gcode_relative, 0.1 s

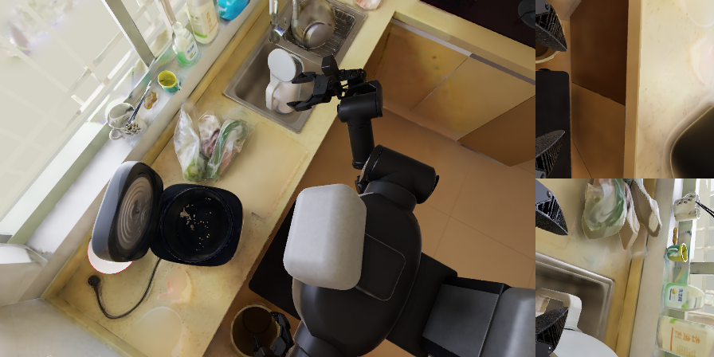R 393 -464 176, 82 24 -52, 29 -96 2, 87. L 69 284 19, 60 -14 -79, -7 -99 13, 92. Camera 176 61 1050, 13 -22 -97, -86 -50 0

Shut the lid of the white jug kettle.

T1 G91 G1 X1.4 Y-1.1 Z1.3 A0.7 B-0.6 C-0.3 S85.0
